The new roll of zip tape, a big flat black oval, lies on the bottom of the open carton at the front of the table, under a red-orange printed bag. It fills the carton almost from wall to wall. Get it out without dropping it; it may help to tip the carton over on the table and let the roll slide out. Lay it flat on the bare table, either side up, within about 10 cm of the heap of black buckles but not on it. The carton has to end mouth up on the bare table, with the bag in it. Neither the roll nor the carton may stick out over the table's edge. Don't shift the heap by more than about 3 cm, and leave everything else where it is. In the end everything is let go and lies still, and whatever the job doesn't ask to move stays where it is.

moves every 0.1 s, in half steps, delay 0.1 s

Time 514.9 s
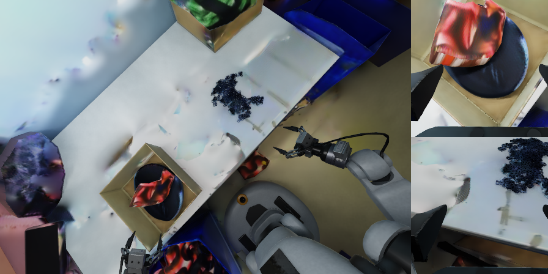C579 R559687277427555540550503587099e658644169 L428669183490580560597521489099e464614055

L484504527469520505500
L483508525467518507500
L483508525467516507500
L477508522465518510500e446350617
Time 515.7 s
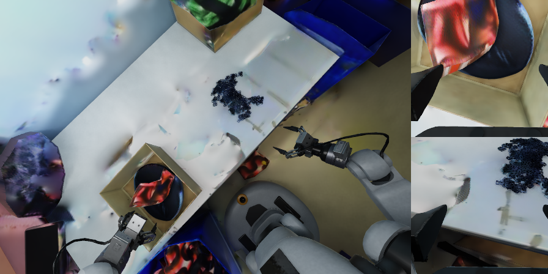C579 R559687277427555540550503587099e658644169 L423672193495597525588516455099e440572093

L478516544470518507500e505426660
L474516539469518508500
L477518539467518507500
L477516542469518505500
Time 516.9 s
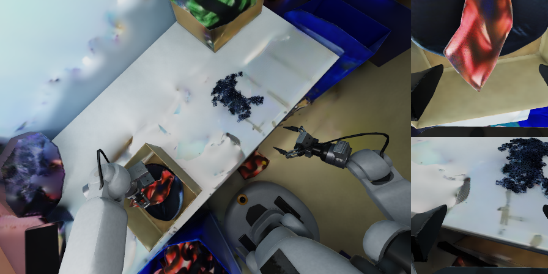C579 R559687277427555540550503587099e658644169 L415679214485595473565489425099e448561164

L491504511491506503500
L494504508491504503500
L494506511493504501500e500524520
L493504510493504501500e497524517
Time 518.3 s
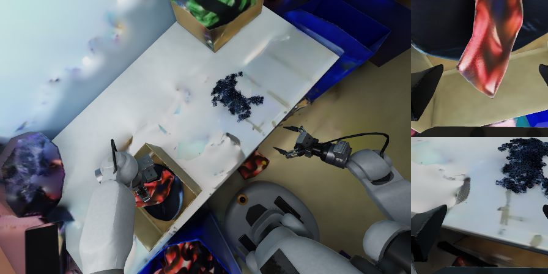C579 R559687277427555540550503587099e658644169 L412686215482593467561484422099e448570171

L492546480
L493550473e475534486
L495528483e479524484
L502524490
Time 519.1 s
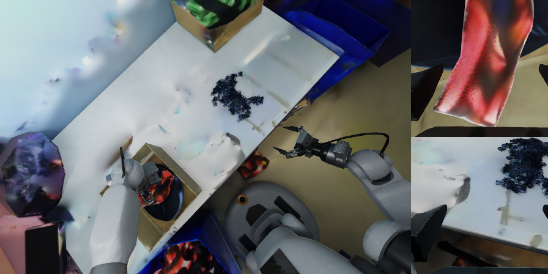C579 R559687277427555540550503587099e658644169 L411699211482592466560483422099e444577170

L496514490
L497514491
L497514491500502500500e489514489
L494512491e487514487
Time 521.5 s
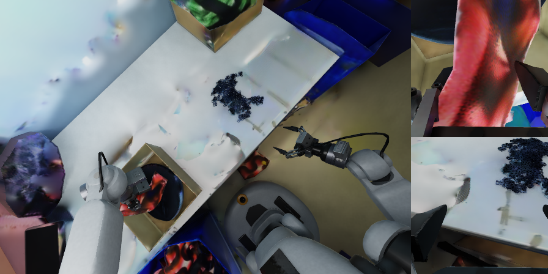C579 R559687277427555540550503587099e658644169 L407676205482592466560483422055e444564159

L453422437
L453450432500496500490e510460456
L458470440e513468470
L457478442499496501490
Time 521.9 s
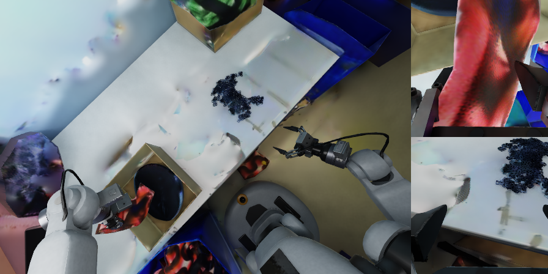C579 R559687277427555540550503587099e658644169 L400663194482593467560483422055e445556149

L457484442
L455490440501496501490
L455494440501494501490e503488477
L474496464e511486500
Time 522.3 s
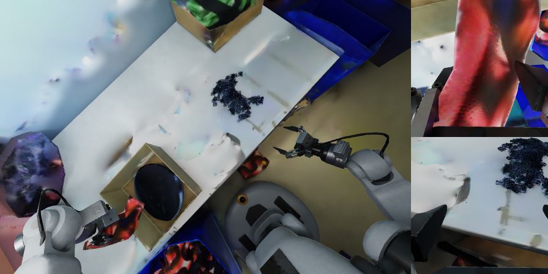C579 R559687277427555540550503587099e658644169 L390661181483592466563483424055e444553141

L471494464
L462494456
L453496437500496500490
L471496464
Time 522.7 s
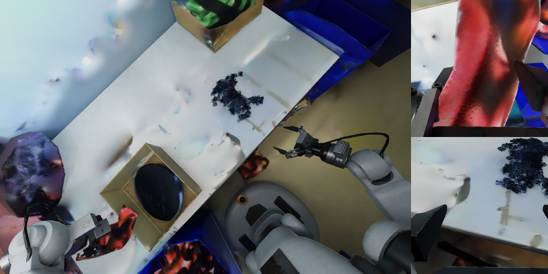C579 R559687277427555540550503587099e658644169 L384661171484592465563483425054e445552138

L469496466e504492499
L464498454500498503490e504494496
L451496436499494504490
L471496464
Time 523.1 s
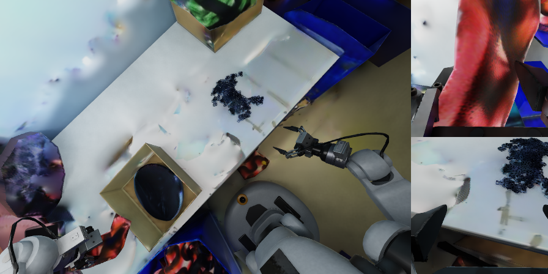C579 R559687277427555540550503587099e658644169 L377661162484592465565483426054e444552136

L471504464
L465512456500498500490
L455518437e489514489
L457526444501496501490e487518496
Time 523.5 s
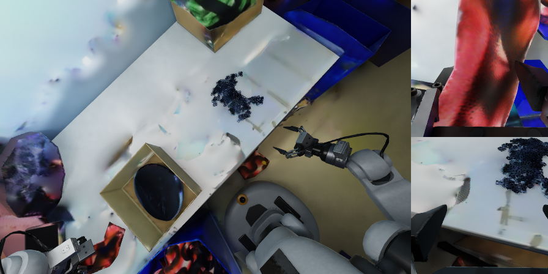C579 R559687277427555540550503587099e658644169 L371663154485592464566483427054e442554132

L458532449
L462538447500496500490
L465546453
L466552460
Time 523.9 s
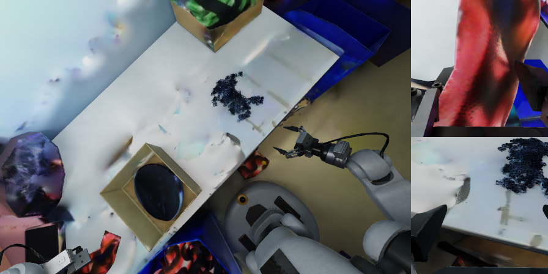C579 R559687277427555540550503587099e658644169 L365669144485592465567483428054e440558131

L471556462
L475560466
L478564471499496501490
L482566476
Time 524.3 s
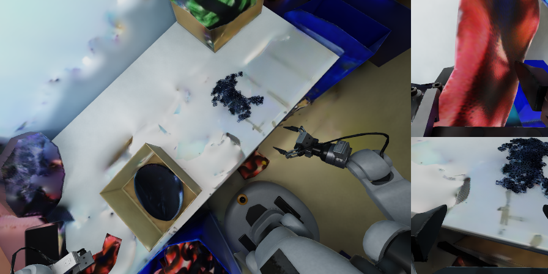C579 R559687277427555540550503587099e658644169 L358683136485592464568483429054e435567130

L487538487
L489538489
L485552490
L487570481
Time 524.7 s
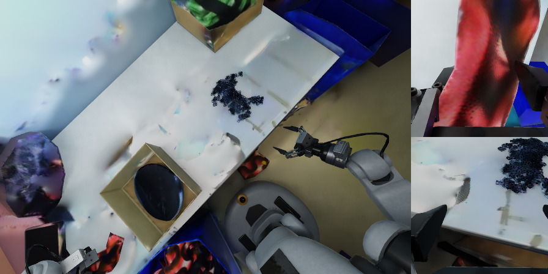C579 R559687277427555540550503587099e658644169 L356693133485592464569483429054e432574132

L486566483
L485556487501498501490
L487546490e489544497
L489536491
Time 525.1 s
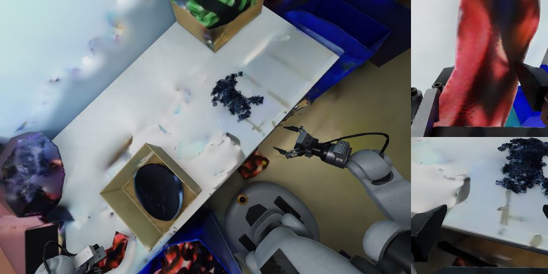C579 R559687277427555540550503587099e658644169 L354706130486592464569483430054e429584133

L490528496
L493514499
L496510501
L496512504
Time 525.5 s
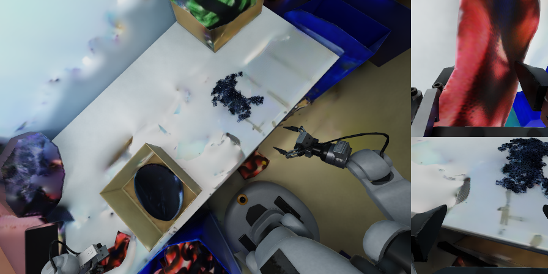C579 R559687277427555540550503587099e658644169 L353711128486592464569483430054e428589133

L497516503
L497512503
L497510506
L497510506
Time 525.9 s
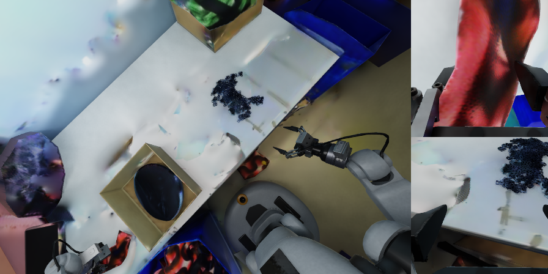C579 R559687277427555540550503587099e658644169 L353714128486592464570483430054e428591133

L497510506
L497508506
L497502506500500500537
L497500506500500500537
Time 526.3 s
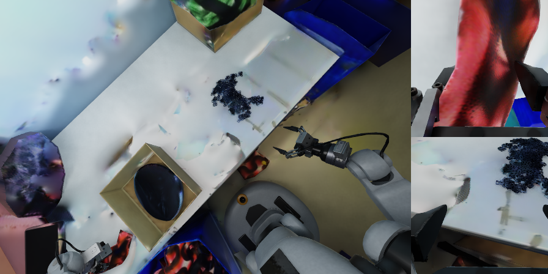C579 R559687277427555540550503587099e658644169 L353716128486592464570483430056e428593134

L497498506501500501532
L499500504501500501513
hold
hold
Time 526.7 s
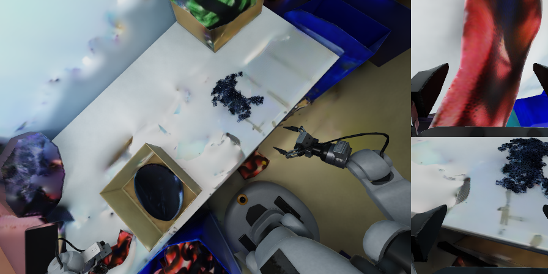C579 R559687277427555540550503587099e658644169 L353716128486592464570483430089e428592134

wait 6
L507456518500500500509
L512412535500500500509
L514388551501500499507
L525396551
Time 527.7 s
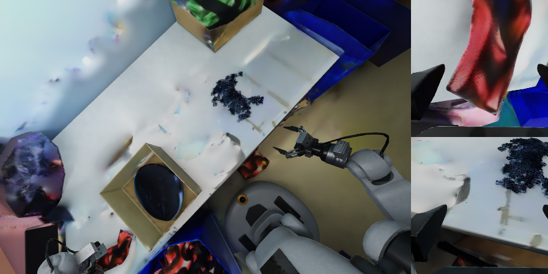C579 R559687277427555540550503587099e658644169 L354707132485592464570484431096e429586133

L524426541510492502462
L524452533520484503462
L525472520524476502471
L522476523527474502490
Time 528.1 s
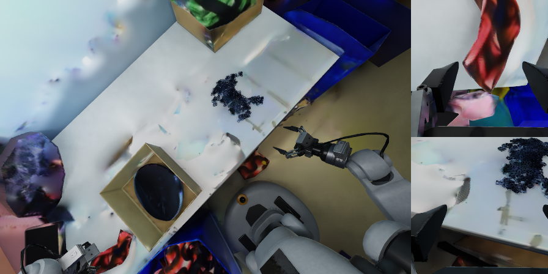C579 R559687277427555540550503587099e658644169 L359691141487595471576491436066e433573128

L521478524528474503500e511482428
L524478521528474503500e514484422
L528478529528474503500
L529478530528474503500
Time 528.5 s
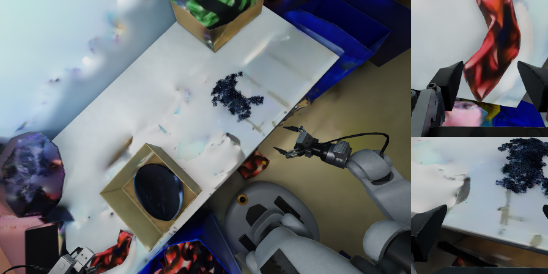C579 R559687277427555540550503587099e658644169 L363686145488599488587504452060e435569114

L528480529530476502500
L528482526530476502500
L527482527528474503500
L529482527528474503500
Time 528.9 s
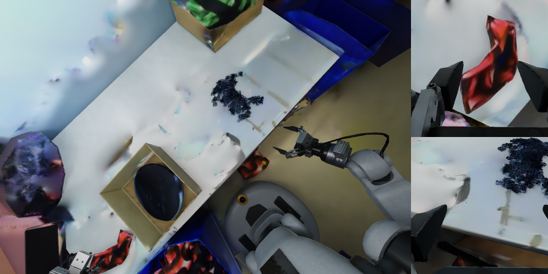C579 R559687277427555540550503587099e658644169 L367682151486599507595515471060e439569099

L529486524528474503500
L531488526530474502500
L532490527530476502500
L529490527528476503500
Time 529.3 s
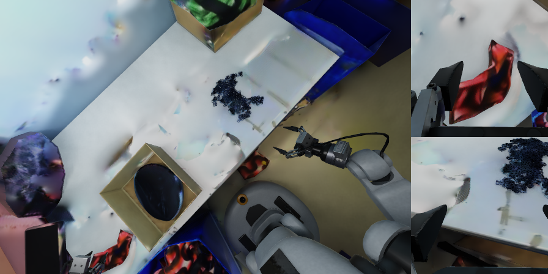C579 R559687277427555540550503587099e658644169 L371680155481596522597521492060e444572084

L532492530527474502500
L535490533530476502500
L538492536530476502500e536566440
L538494539530476502500e533526459
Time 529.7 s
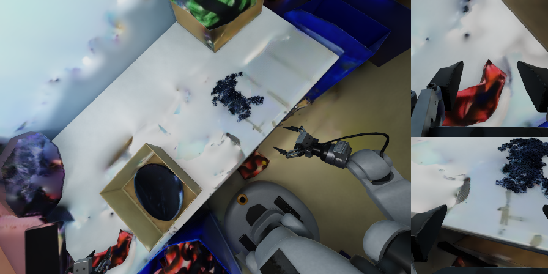C579 R559687277427555540550503587099e658644169 L377678162472588538596523518060e451587068

L536494534527476505500
L539500532527476505500
L541502530525476503500
L541506530527476502500
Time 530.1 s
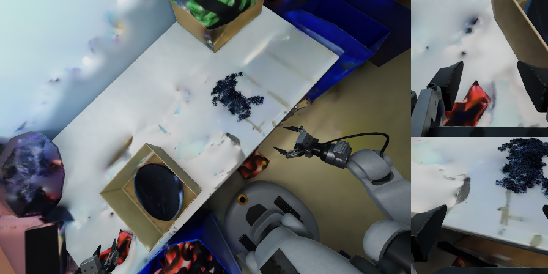C579 R559687277427555540550503587099e658644169 L383676169460578549589520541060e456587062

L542510532527476502500e507482499
L539512529525476503500e501494501
L530512516514486500500
L530514516513488499500
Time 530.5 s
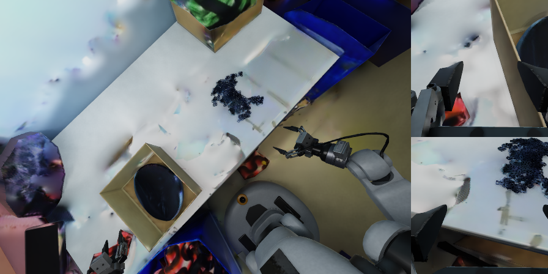C579 R559687277427555540550503587099e658644169 L389677176449567554580513559060e458585062

L518504519518484502500
L528512520517486500500
L517508509508492500500
L514506509507494499500
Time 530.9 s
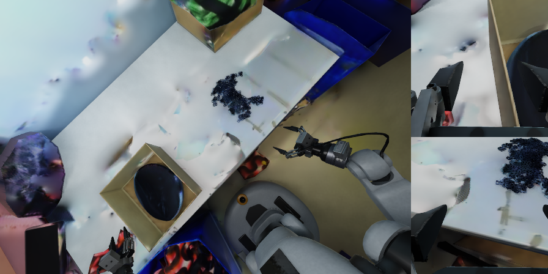C579 R559687277427555540550503587099e658644169 L392678179443561556574507567060e457588062

L510504507508490500500
L515508510510492499500
L517510509508494500500
L511508506508492500500
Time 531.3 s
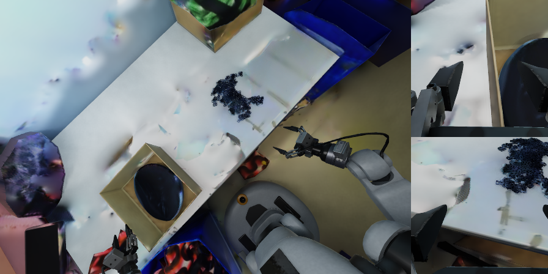C579 R559687277427555540550503587099e658644169 L394678181439557556570503572060e456591062

L513508507507492499500
L511508506506494500500
L508506503
L504506499
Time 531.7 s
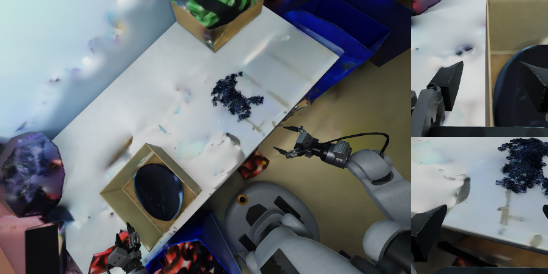C579 R559687277427555540550503587099e658644169 L395678183436553556566500575060e455594062

L500504497
L500504497
L500504497
hold
hold
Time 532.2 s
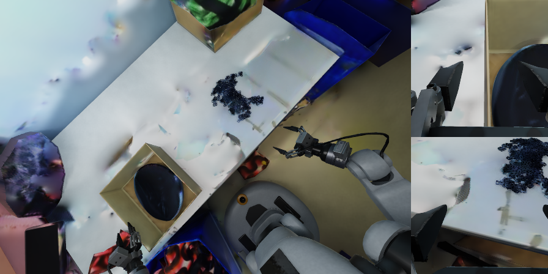C579 R559687277427555540550503587099e658644169 L395679183437553556566500575060e455596062

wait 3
L490526510
L480546517
L479552515
L483526508
L489520508
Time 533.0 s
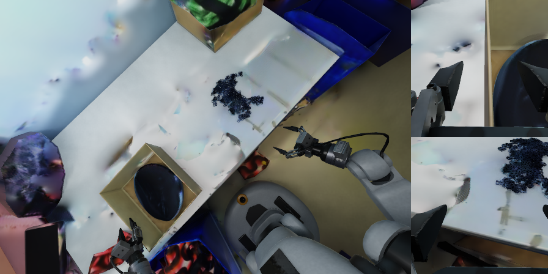C579 R559687277427555540550503587099e658644169 L393687185437554556566500575060e453605063

L489520511
L489522511
L489518508
L490514507
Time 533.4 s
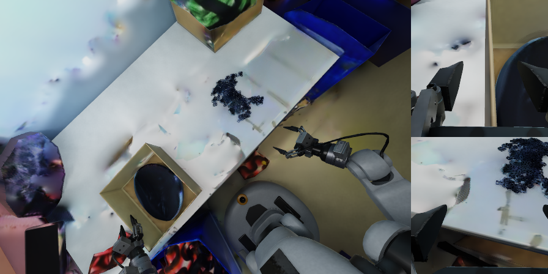C579 R559687277427555540550503587099e658644169 L391691187437554556566500575060e453611064

L493512507
L494510506
L494508506
L494508506
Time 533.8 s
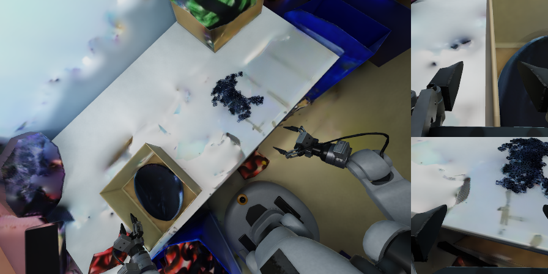C579 R559687277427555540550503587099e658644169 L390694187437554556566500575060e453614065

L496510507
L497506506500502500460
L500502503500502500460
L499496501500500500460
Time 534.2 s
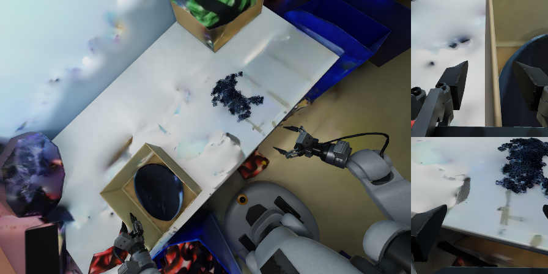C579 R559687277427555540550503587099e658644169 L389696188437554556566500575040e452617065

L499496501500500500469
L499496501500500500480
L499496501500500500493
L500496503
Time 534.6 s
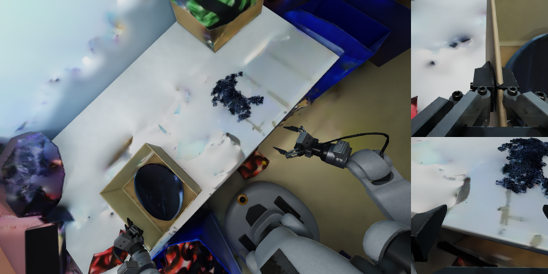C579 R559687277427555540550503587099e658644169 L389696188437554556566500575004e452616065

L500496503
L500496503
L500496503
L499496501
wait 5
L508474511494500506497
L517448520487500513497
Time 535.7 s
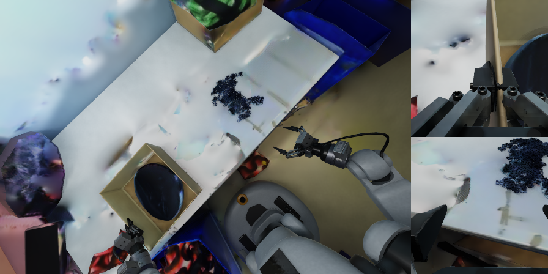C579 R559687277427555540550503587099e659644169 L389695188437555555566501575004e452617065

Re518478513 L524434530486500517497
Re524472516 L527434530486500517497
R500504497 L521450524490502513497
L521450527490502513497
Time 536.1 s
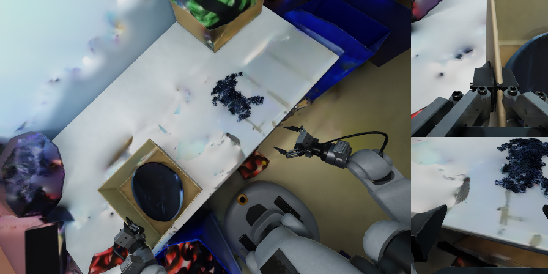C579 R559687277427555540550503587099e661642171 L393685193432554549565515574004e451621068

L525442531486500514497
Re521472516 L531438534487500515497
Re524468519 L531440534487500515497
R501502496 L532438539487502515497
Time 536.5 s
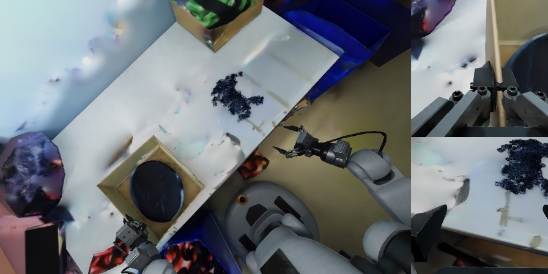C579 R559686277427555540550503587099e662640172 L398676197427552544564527572004e450628072

L534438540487502515497
L536438543487502515497
Re518476516 L538436547489502517497
Re521472519 L536434546487502518497
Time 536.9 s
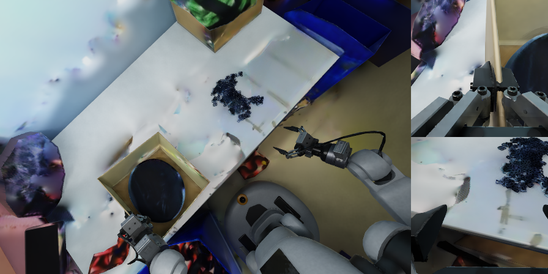C579 R560687277427555540550503587099e663638172 L404667204422550538560541568004e444635084

L529438553489504517496
L522442562489508517496
L512444558490506518496
Re515478516 L499446559490506518496e464300606
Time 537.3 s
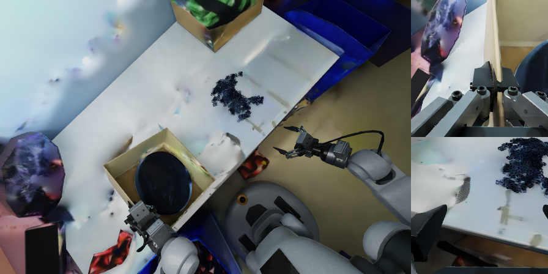C579 R559687277427555540550503587099e666635174 L412658215420547538560553560005e432619104

Re518476519 L491444565490508521496e482350596
L484446566490510521496
L484460566493510515496
L488468571494514514496
